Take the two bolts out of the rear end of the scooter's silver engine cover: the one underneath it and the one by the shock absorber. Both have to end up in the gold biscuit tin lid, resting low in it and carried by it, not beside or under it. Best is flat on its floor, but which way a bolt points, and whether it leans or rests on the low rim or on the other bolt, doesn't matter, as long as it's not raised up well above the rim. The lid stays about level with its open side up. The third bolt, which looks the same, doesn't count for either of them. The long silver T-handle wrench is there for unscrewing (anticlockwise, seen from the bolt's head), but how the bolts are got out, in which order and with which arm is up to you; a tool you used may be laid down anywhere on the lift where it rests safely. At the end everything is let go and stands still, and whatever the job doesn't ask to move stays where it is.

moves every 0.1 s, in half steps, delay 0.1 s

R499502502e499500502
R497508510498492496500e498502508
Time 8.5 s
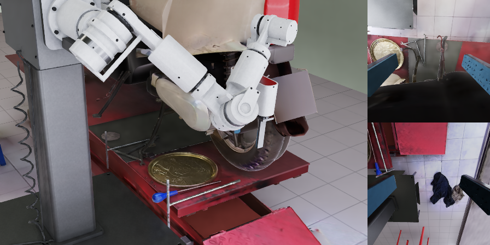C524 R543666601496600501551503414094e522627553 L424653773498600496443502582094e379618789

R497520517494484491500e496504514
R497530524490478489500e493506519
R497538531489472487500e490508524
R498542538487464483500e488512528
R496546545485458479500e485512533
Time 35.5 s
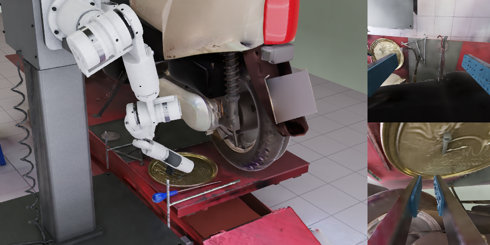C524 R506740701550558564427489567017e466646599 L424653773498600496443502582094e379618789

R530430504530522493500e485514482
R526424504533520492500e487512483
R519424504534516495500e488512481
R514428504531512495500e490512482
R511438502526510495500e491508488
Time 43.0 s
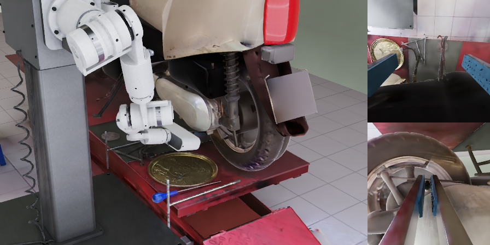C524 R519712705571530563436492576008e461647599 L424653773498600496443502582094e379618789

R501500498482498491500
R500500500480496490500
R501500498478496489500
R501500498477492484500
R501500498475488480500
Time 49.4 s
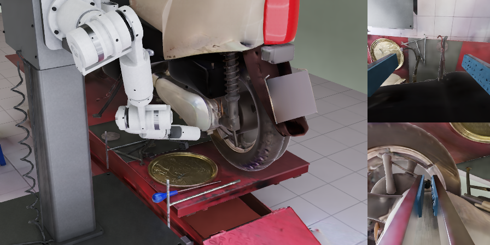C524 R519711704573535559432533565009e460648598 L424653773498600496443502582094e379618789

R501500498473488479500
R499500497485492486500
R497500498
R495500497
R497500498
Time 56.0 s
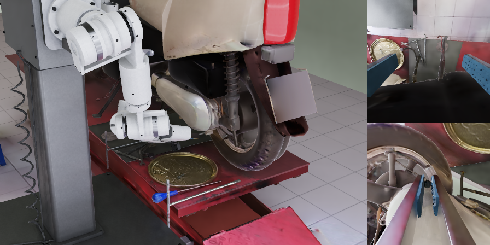C524 R511711699573535559432539562010e459651592 L424653773498600496443502582094e379618789

R495502497
hold
hold
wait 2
R498508499499498502491e504502498
R493530500493494508491e508500498
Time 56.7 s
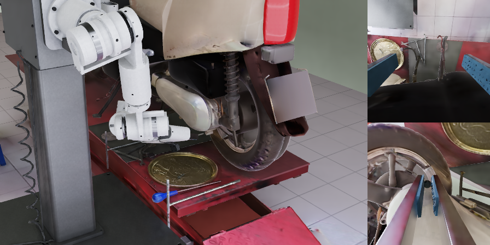C524 R510711699573535559431539562010e459651592 L424653773498600496443502582094e379618789

R483558501486490512491e512498503
R471580501481488519491e516496505
R464588502481484524491e520496505
R458586503483482527491e524496503
R456578504485482528491e527494505
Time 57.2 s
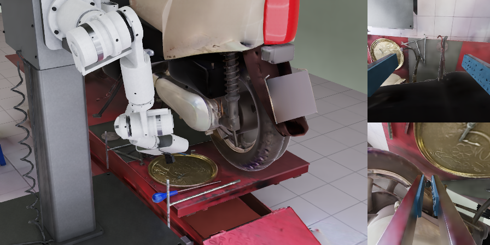C524 R501732699556557560417533545010e463650592 L424653773498600496443502582094e379618789

R454564507490482529491e526492507
R458546512494484525491e525494506
R466530514499488521491e522492506
R475516515503490518491e519494504
R484508514503492514491e515496502
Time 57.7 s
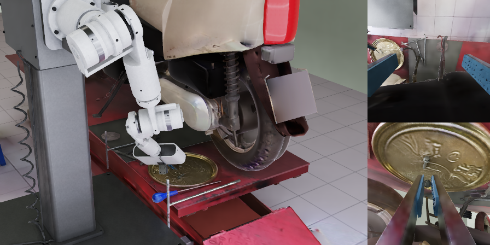C524 R490743702533569564406516531010e468649594 L424653773498600496443502582094e379618789

R493504508502498508491e508498502
Re503498502
hold
hold
hold
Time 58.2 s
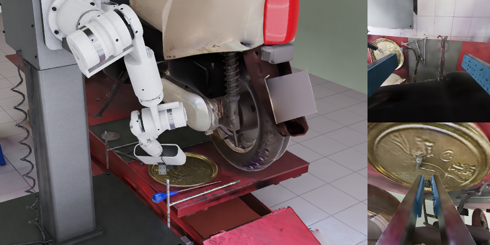C524 R490744703531570565406513531010e470648594 L424653773498600496443502582094e379618789

hold
R503502499e501498503
R508506502501502498491e498494511
R512510503e492490521
R510512503502500497491e491486527
R505516503e487482532
R496514502e485480536
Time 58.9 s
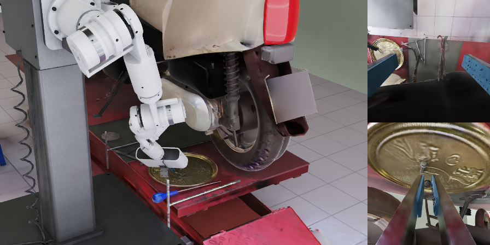C524 R492747702532569565406513533010e469646598 L424653773498600496443502582094e379618789

R489514503497496501491e489480530
R488512500e490484524
R489508498e493490515
R495502501e500496504
hold
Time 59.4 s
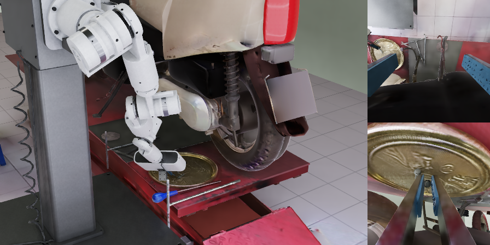C524 R491749703531569565406514531010e466642604 L424653773498600496443502582094e379618789

hold
hold
hold
Re508500498
R500500500499500502514
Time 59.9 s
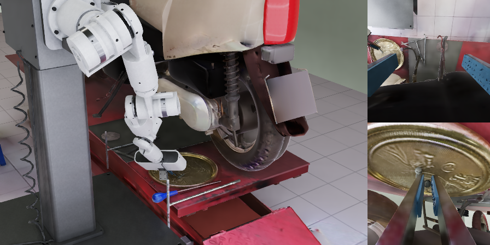C524 R491749703532569565406514531010e466642605 L424653773498600496443502582094e379618789

R500500500499498502508
hold
hold
hold
hold
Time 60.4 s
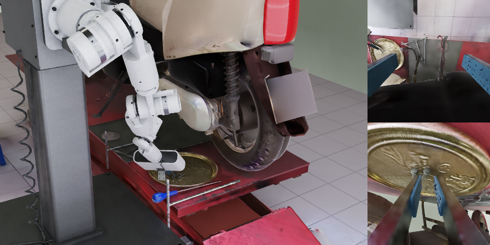C524 R490750703530570565406512530018e466642605 L424653773498600496443502582094e379618789

hold
hold
hold
hold
hold
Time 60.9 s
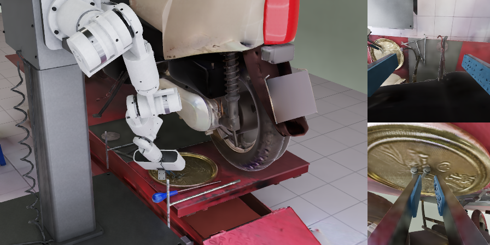C524 R489749703530570565405512530018e467642605 L424653773498600496443502582094e379618789

R504498500503502499500e499504495
R514488504504504498500e502512485
R523478505504506493500e508518475
R527470502506508494500e512524465
R525464497503508495500e515528453
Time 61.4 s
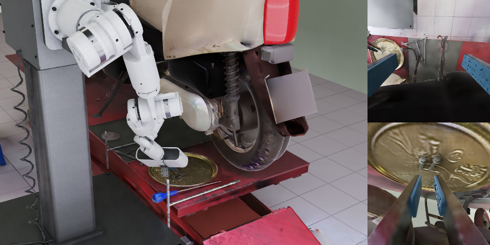C524 R494745705534567566407515533018e468644601 L424653773498600496443502582094e379618789

R519462488502508497500e514530446
R502462480e515530441
R488464474498502503500e514528438
R475468468496498507500e512524442
R463472468495494509500e510520445
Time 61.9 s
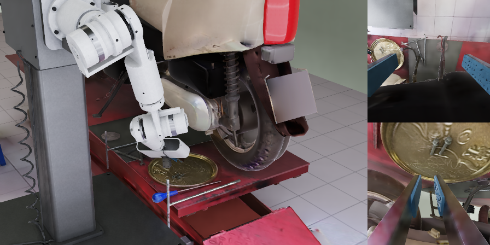C524 R495734701538566565408516536018e471651587 L424653773498600496443502582094e379618789

R459476468496492507500e507516453
R462480474496494507500e506512464
R475490483497496505500e504506479
R490496494e501502491
hold
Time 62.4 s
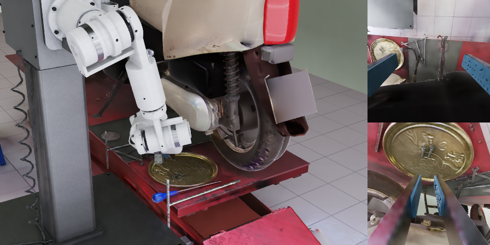C524 R487729695531569565406513531018e473655578 L424653773498600496443502582094e379618789

hold
hold
hold
hold
hold
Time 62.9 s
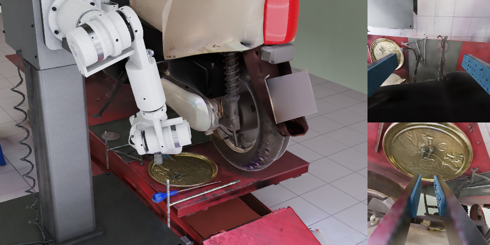C524 R487729695531569565406513531018e473655577 L424653773498600496443502582094e379618789

hold
hold
hold
hold
hold
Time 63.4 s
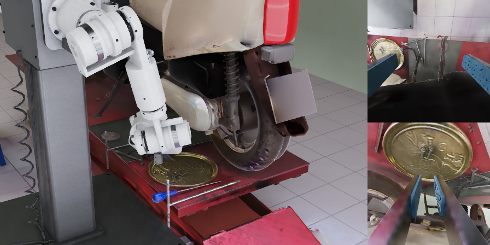C524 R487729695531569565406513531018e473655577 L424653773498600496443502582094e379618789

hold
hold
hold
hold
hold
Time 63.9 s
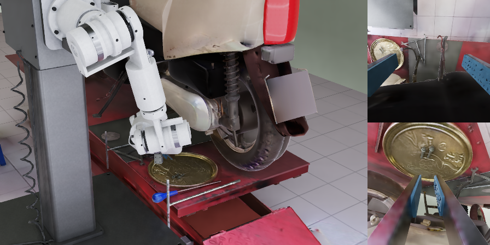C524 R487729695531569565406513531018e473655577 L424653773498600496443502582094e379618789

done
